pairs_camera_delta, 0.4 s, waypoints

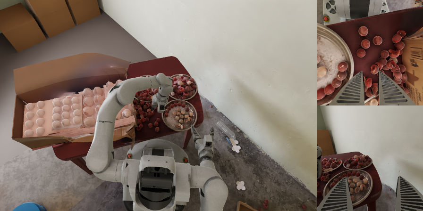R 276 138 1228, 8 -63 77, 100 9 -2, 119. L -18 29 1405, -20 43 88, -98 -8 -18, 35. Camera 1328, 2 -50 -87

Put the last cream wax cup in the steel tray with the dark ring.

L: position x=-96 y=+45 z=+10 rotation rx=-1.7 ry=-1.2 rz=-0.1 grip=+1
